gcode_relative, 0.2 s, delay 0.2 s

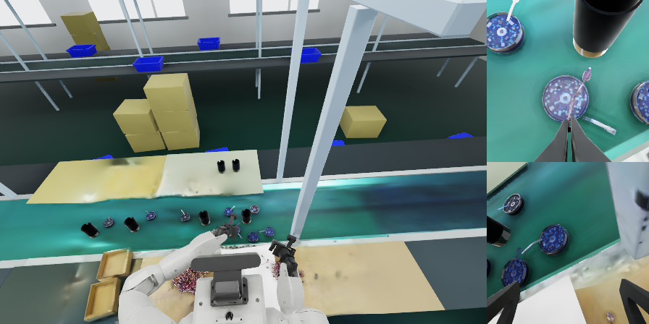R 443 -244 103, 78 1 -62, -32 -86 -41, 89. L 571 26 69, 54 -25 -81, -42 -91 0, 3. Camera -47 -53 1291, 70 -1 -71, -4 -100 -4

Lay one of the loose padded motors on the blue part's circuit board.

T2 G91 G1 X25.5 Y13.4 Z-1.7 A0.2 B0.6 C1.6 S0.0
